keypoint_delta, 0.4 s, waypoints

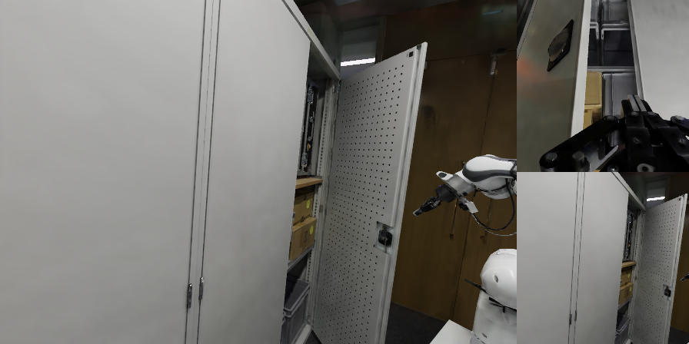R 729 211 971, -54 76 35, -54 1 -84, 0. Camera 630, 1 9 100, 100 -8 0

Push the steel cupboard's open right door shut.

R559513573471479496475479494
